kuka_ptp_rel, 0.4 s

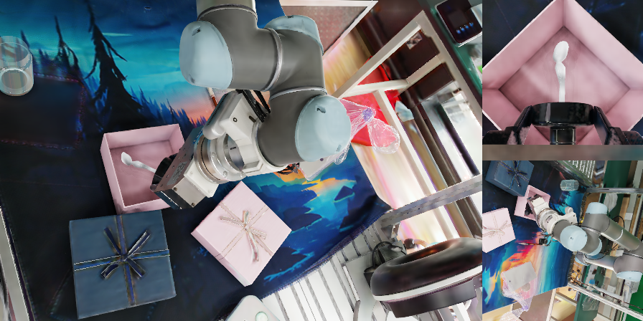R joints -13 -64 79 -91 -107 -231, 583 -124 65, -28 -25 -93, -66 75 -1, 64. Camera 798 -377 761, -24 50 -83, 38 84 39

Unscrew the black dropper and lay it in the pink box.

PTP_REL {A1 0.00, A2 0.41, A3 0.82, A4 -1.24, A5 0.00, A6 0.00}
GRIP(53.3)
